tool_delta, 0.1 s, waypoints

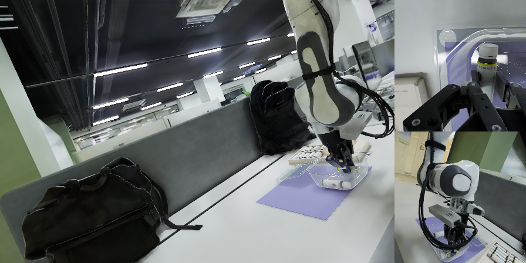R 433 353 679, 18 98 9, -88 20 -42, 23. Camera 377, -2 5 100, 93 38 0

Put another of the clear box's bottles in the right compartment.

R497493433500500500477
